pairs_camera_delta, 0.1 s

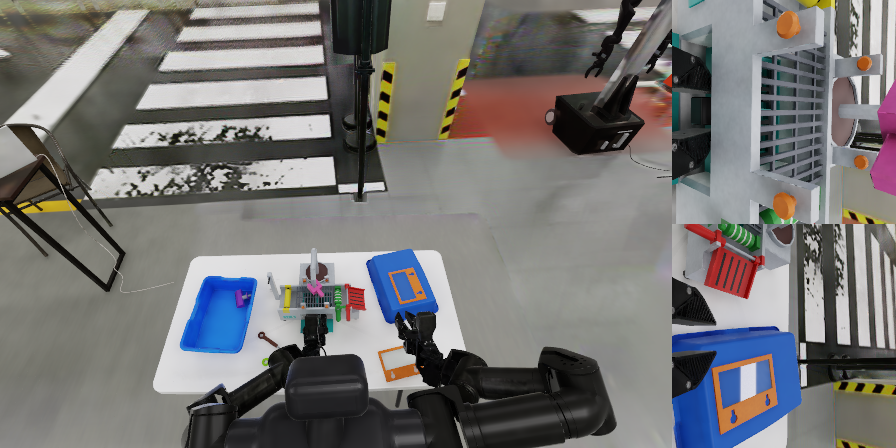R 230 317 1116, -12 -29 95, 99 -7 11, 22. L -77 372 1325, 1 -33 95, 100 -3 -2, 31. Camera 1304, -2 -64 -77

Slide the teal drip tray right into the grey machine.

R: position x=+0 y=+0 z=+0 rotation rx=+0.1 ry=+0.0 rz=+0.0 grip=-1 | L: position x=-1 y=+0 z=+0 rotation rx=+0.1 ry=-0.5 rz=+0.6 grip=+4
